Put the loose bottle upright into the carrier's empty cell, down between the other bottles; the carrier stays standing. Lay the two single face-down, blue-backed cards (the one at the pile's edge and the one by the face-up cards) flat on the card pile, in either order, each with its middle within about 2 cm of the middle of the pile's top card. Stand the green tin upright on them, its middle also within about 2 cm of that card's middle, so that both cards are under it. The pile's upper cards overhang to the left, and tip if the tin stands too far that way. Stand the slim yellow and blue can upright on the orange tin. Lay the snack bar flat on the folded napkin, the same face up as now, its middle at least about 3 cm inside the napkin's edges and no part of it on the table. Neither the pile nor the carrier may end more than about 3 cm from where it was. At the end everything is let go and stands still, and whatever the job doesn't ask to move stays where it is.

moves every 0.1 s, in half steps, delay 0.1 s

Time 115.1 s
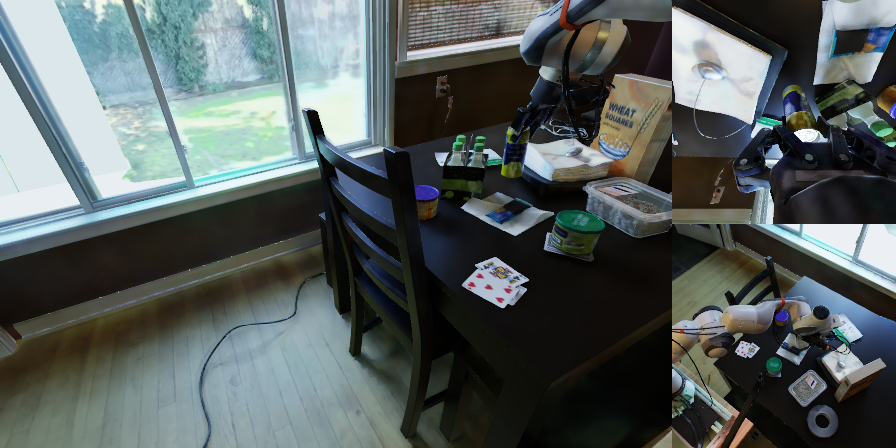C533 R624584478486595528411500454058e611495346

R461432388
R458432385
R456430384
R452428377
R459432393
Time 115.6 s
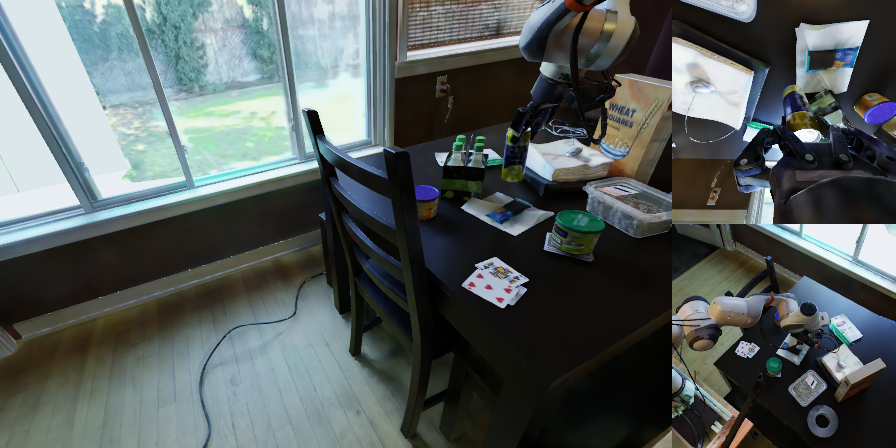C533 R617581465487595527411500454058e608480337

R450430394
R445430395
R435432390
R446436405
R435438419
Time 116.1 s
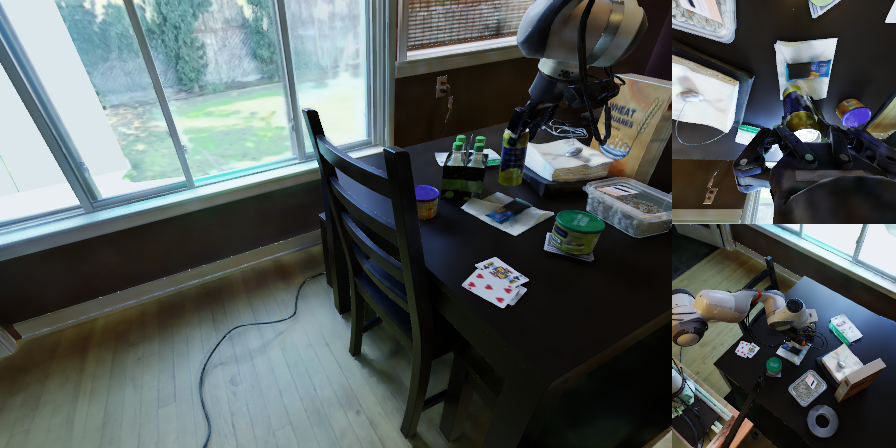C533 R609577453487596526411500454058e604470328

R424442432
R412444440
R429448450
R427450463
R426452474
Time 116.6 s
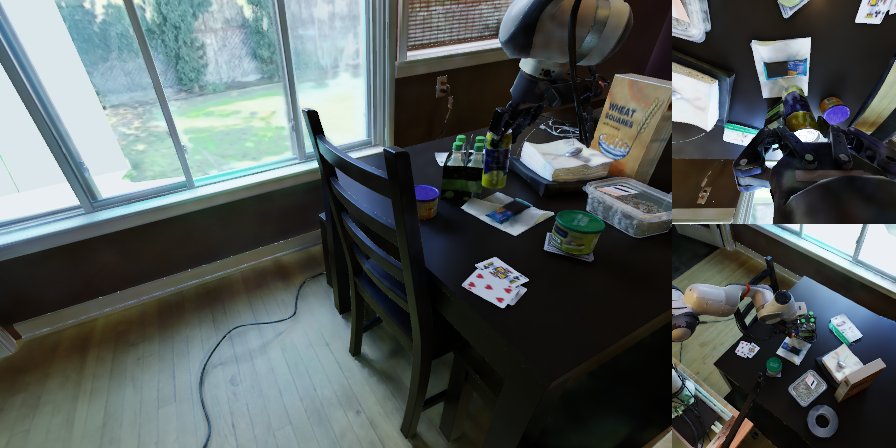C533 R595575447486596526411499454058e600465323

R418452484
R433454484
R429454491
R427456498
R419456507
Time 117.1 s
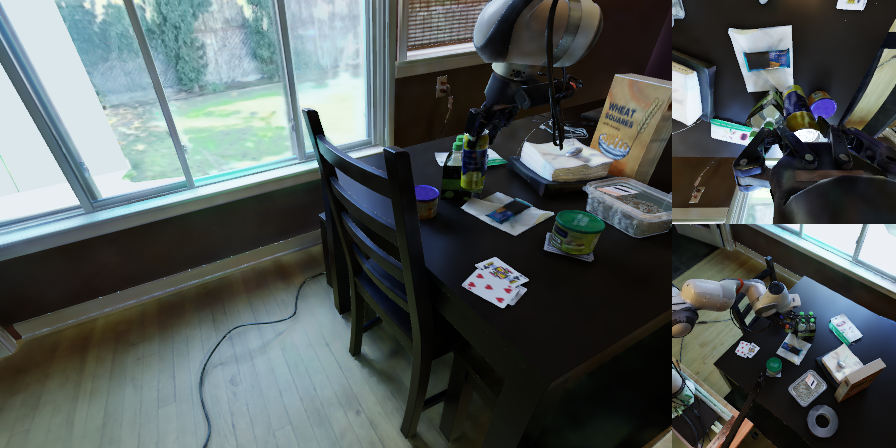C533 R581575446486596526411499454058e596465322

R433458507
R431462512
R427464515
R420464517
R433464513
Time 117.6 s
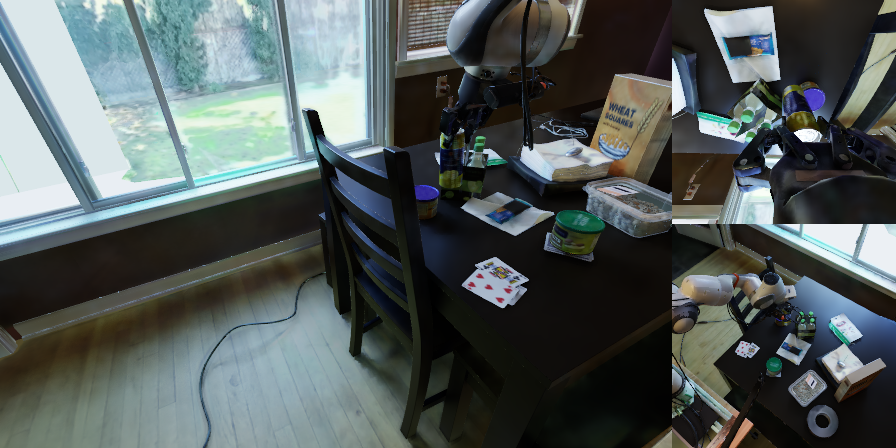C533 R566574448486595526411500454058e592466324

R439466511
R448466509
R455466509
R460466505
R468464503
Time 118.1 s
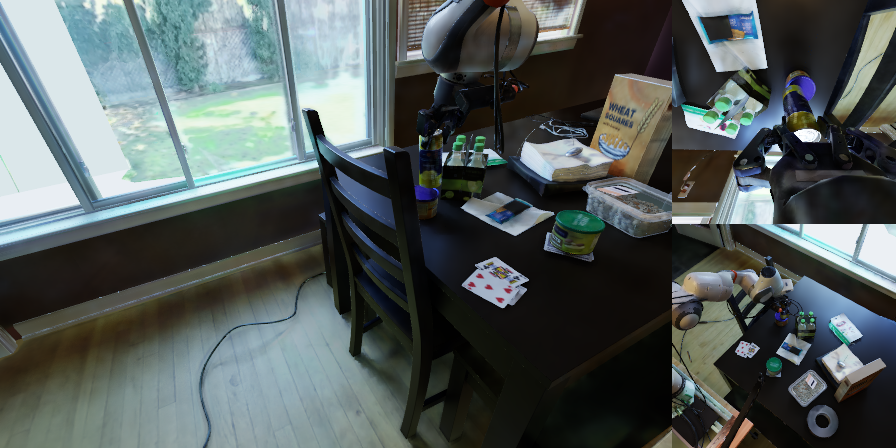C533 R555575451486595527411500454058e588469327

R479470498
R489474497
R494478493
R496478495
R494478495
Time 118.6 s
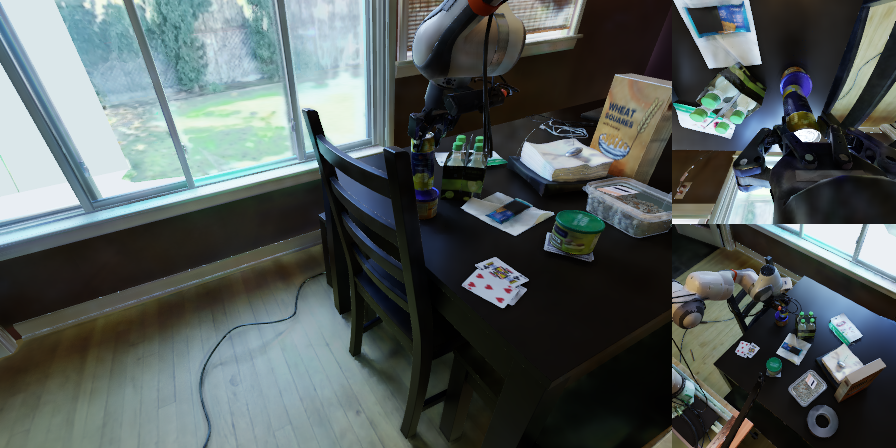C533 R551577452486595527411500455058e587471328

R493476496
R493470496
R494468495
R496468495
R496468495
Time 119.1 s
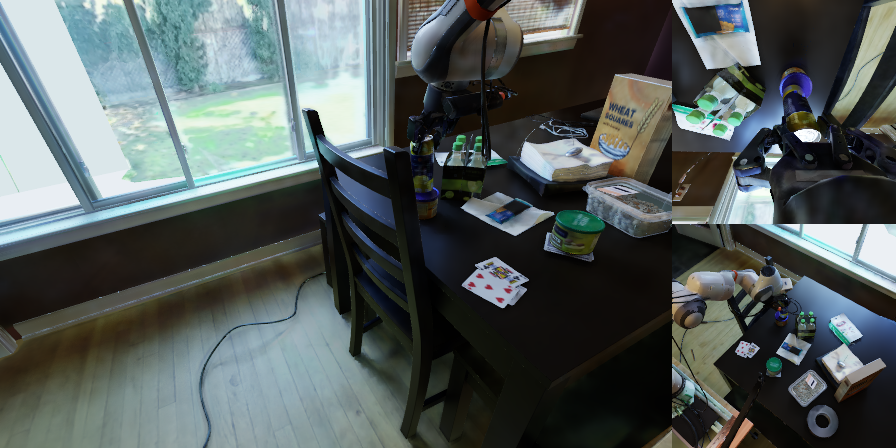C533 R550578452486595527411500455058e586472329

R496470495
R500472492
R503478489
R504484486
R506492486
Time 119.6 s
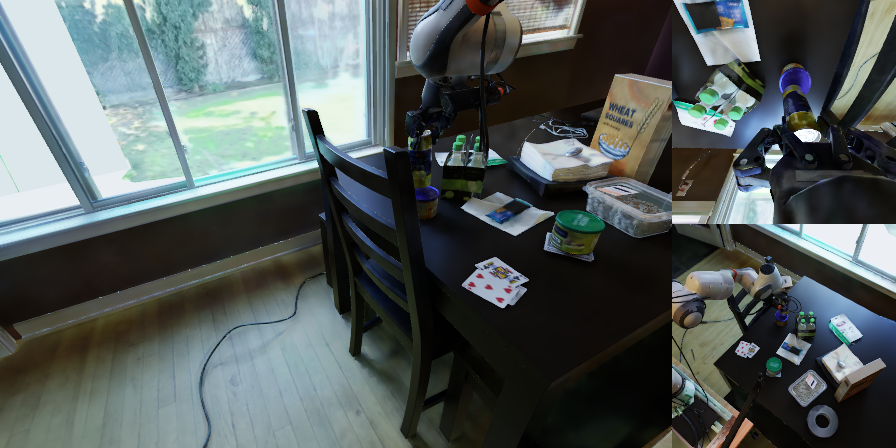C533 R549575453486595528411500455058e586472328

R504500486
R505504488
R504506493
R503504495
hold
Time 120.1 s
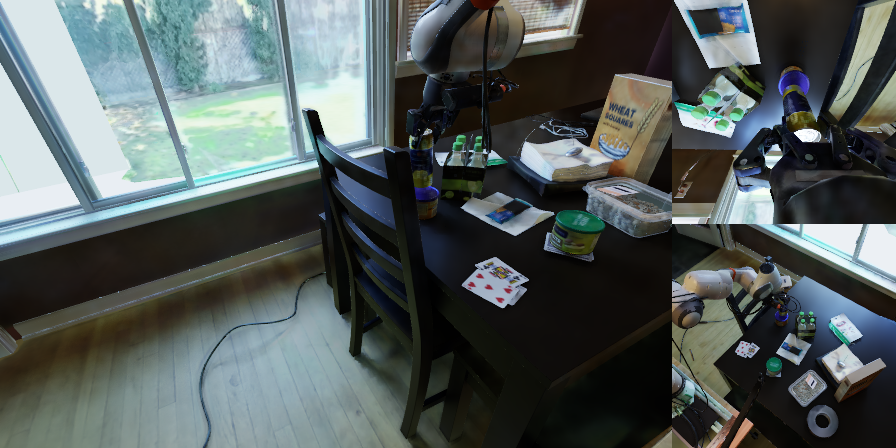C533 R550574451486595527411500455058e587471327

hold
hold
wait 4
R506506505
R508510506
R507510504502502501490
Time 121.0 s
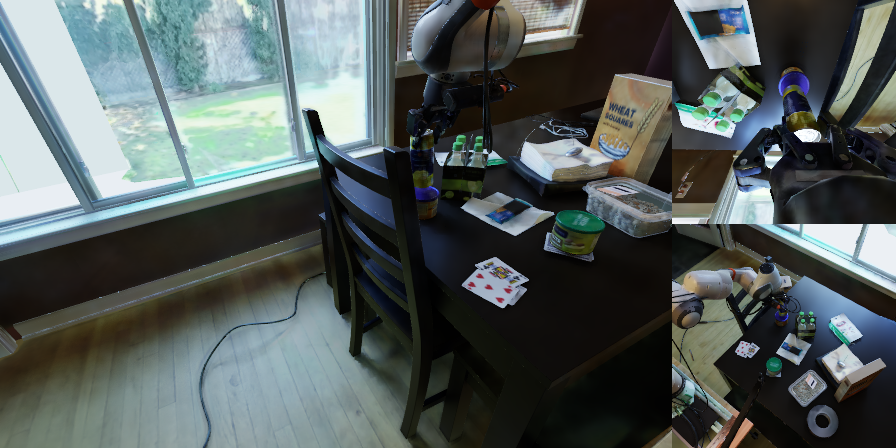C533 R550574451486595527411500455058e587470327

R504514505
R500518506
R496518507
R495520510
R495522512
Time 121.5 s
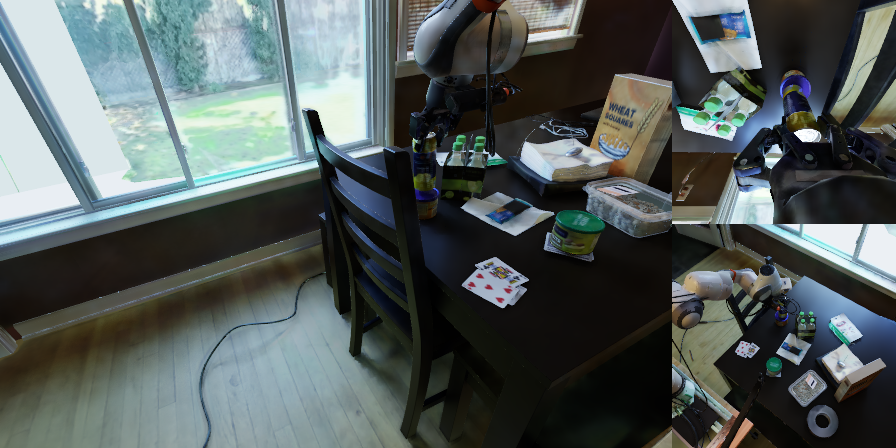C533 R552576450487596526410500456058e587470327

R494524514
R494526514
R492528517
R493530519
R491530519
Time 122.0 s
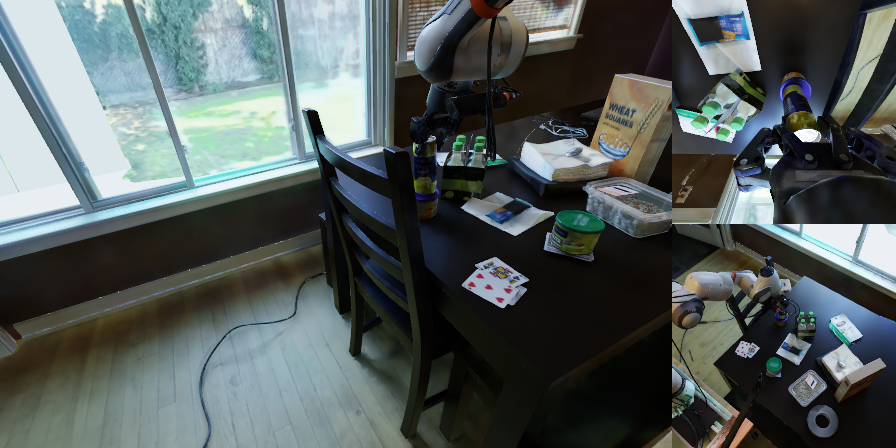C533 R552578450487596526410500456058e587471327

R491534519
R491538519
R500500500500500500490
hold
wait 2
R500502500500500500527
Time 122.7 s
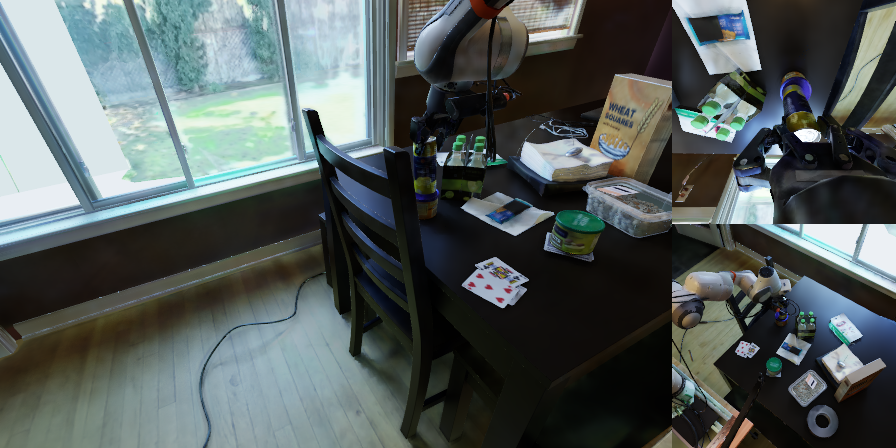C533 R552578450487596527410500456058e587470327

R500502500500500500527
R500502500500500500527
R499504498500500500518
R499508498498500501510
R501512498
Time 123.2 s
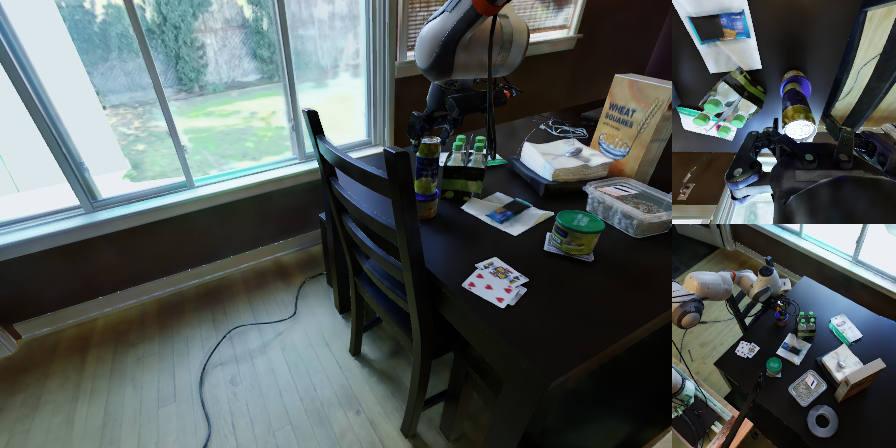C533 R552577450487595527410500456083e587470327

R499510498
R500508500
R498506501
R499504502
R499504502
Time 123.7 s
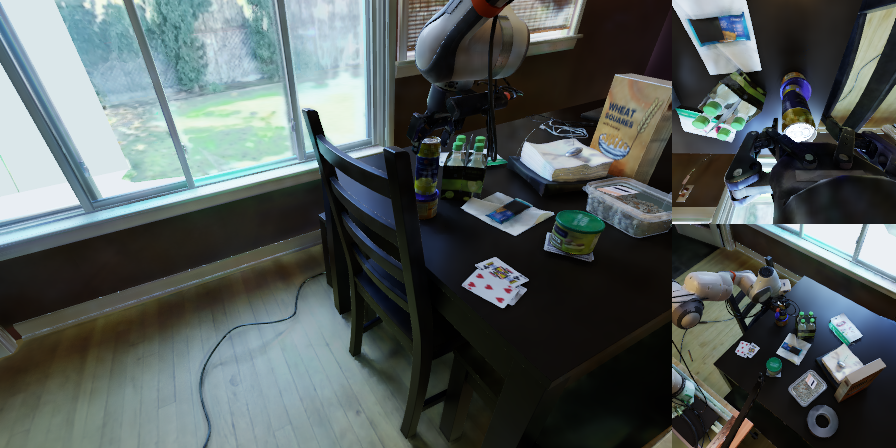C533 R552578449487596527410500456084e587470327

R499504502
R501480496
R503456489
R507430479
R510408470
R515390450
R519380430
R522388419
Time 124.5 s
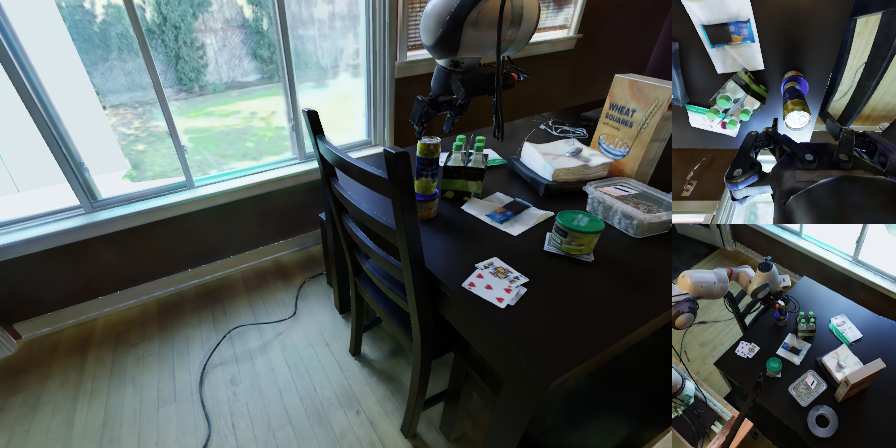C533 R553566448487595527410500456084e589466322

R523396414
R518430432
R513462452
R508486469
R505500482
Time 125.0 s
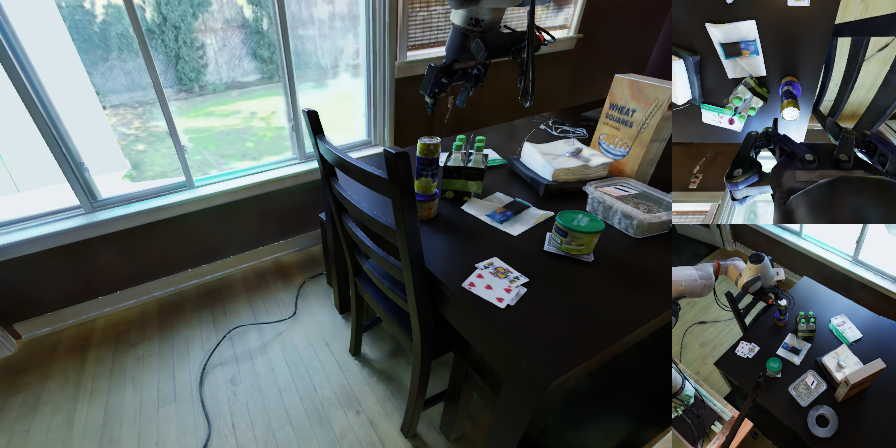C533 R556551438487595527410500456084e592458310

R503500489
R501494498
R498492501
R499492502
R499494502
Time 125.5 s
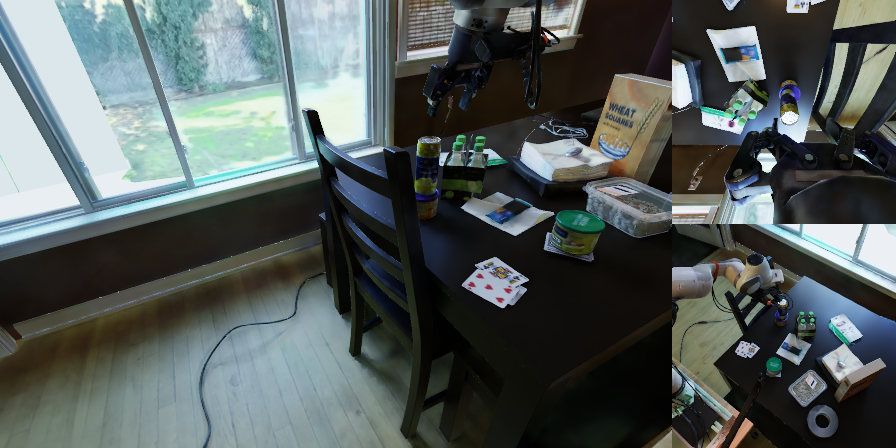C533 R557552436487596526410500456084e592457308

hold
hold
hold
hold
hold
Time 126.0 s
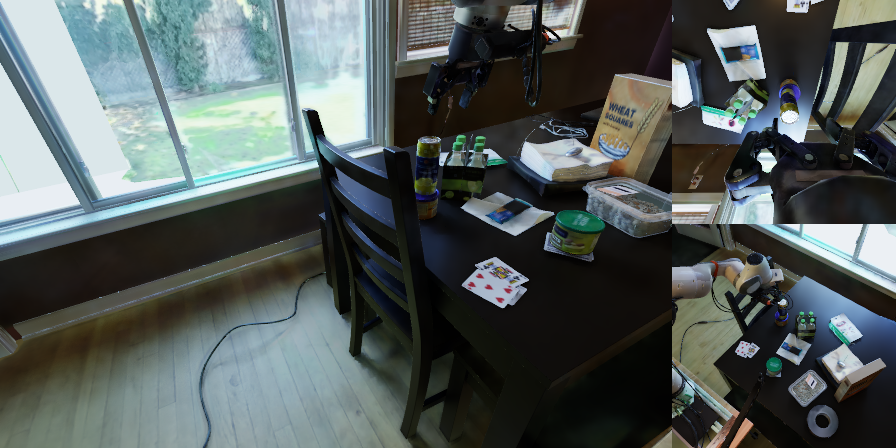C533 R556551436487596526410500456084e592457308

hold
hold
hold
hold
hold
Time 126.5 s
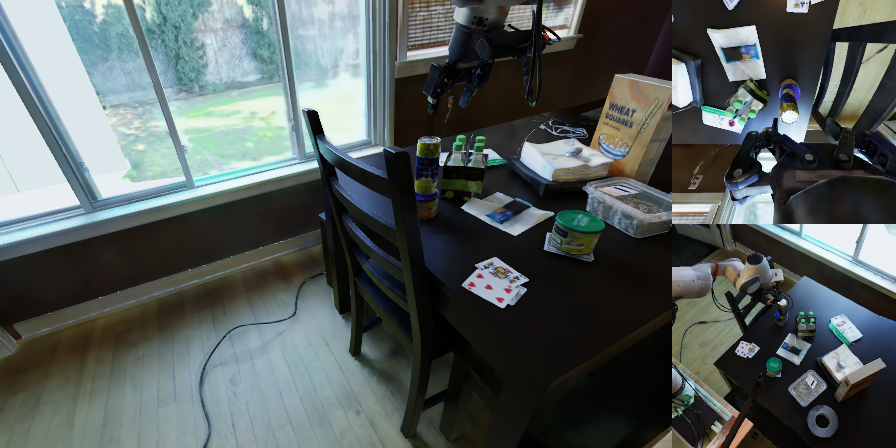C533 R556551436487596526410500456084e592457308

hold
hold
hold
hold
hold
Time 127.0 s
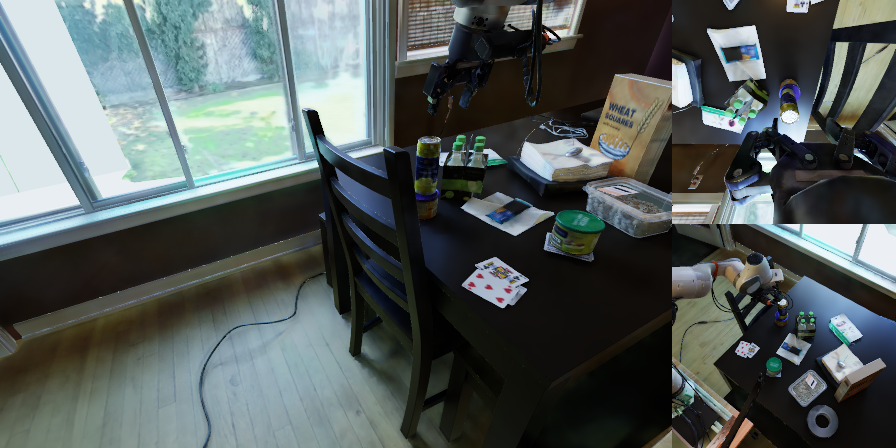C533 R556551436487596526410500456084e592457308

hold
hold
hold
hold
hold
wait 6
done
